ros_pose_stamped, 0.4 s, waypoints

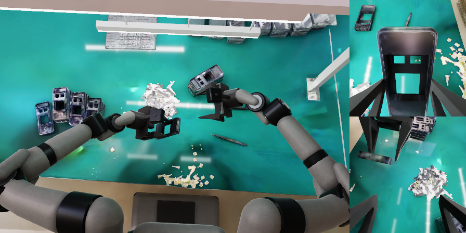R 426 -49 213, -6 83 -56, 98 16 12, 74. L 360 67 149, 1 -80 -60, -100 -2 1, 54. Camera 76 19 1169, 31 1 -95, 7 -100 1
right_pose: {position: {x: 0.4261, y: -0.0494, z: 0.2128}, orientation: {x: -0.550, y: -0.689, z: -0.346, w: 0.320}}
right_gripper: {position: 0.0744}
left_pose: {position: {x: 0.3604, y: 0.0669, z: 0.1492}, orientation: {x: 0.639, y: -0.627, z: 0.316, w: 0.314}}
left_gripper: {position: 0.0538}

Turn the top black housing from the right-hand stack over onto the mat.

right_pose: {position: {x: 0.4370, y: -0.0513, z: 0.1991}, orientation: {x: -0.552, y: -0.731, z: -0.297, w: 0.271}}
right_gripper: {position: 0.0755}
left_pose: {position: {x: 0.3519, y: 0.0778, z: 0.1320}, orientation: {x: 0.664, y: -0.650, z: 0.264, w: 0.260}}
left_gripper: {position: 0.0469}
